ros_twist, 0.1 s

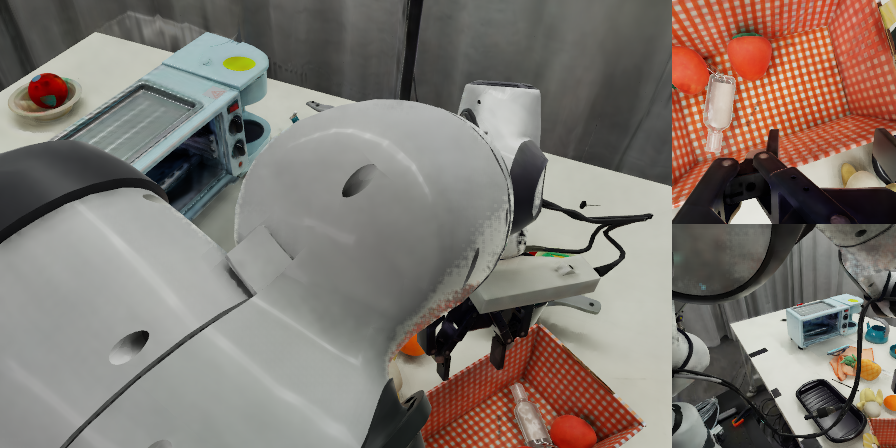R 478 -307 148, -35 -10 -93, -54 84 11, 71. Camera 60 -260 790, 67 20 -71, 28 -96 0

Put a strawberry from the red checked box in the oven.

twist: {linear: {x: -0.016, y: -0.047, z: -0.002}, angular: {x: -0.10, y: 0.03, z: 0.16}}
gripper: {position: 0.070}
